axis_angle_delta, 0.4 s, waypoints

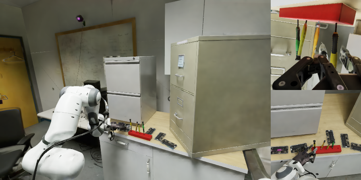R 679 125 74, 73 -67 -16, 66 74 -11, 34. Camera -193 -564 669, 80 56 -23, 57 -82 -4

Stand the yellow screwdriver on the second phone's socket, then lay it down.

position: 0.6 0.2 -0.3; rotation: -0.97 -0.24 -0.04 0.7; gripper: 3.3
